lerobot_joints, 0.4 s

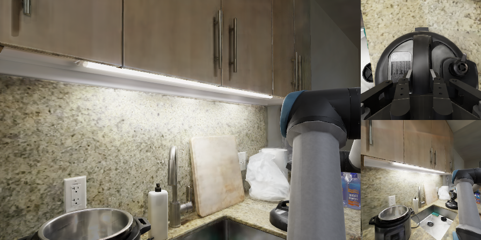R joints -254 -48 71 -124 -71 -59, 426 -698 99, 37 -9 -92, -23 -97 0, 26. Camera 25 386 436, 72 -69 2, -69 -73 0
{"j1.pos": -253.9, "j2.pos": -47.8, "j3.pos": 71.1, "j4.pos": -124.4, "j5.pos": -70.7, "j6.pos": -58.6, "grip.pos": 31}

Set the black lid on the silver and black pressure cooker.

{"j1.pos": -253.8, "j2.pos": -51.4, "j3.pos": 67.2, "j4.pos": -116.9, "j5.pos": -70.9, "j6.pos": -59.1, "grip.pos": 0}
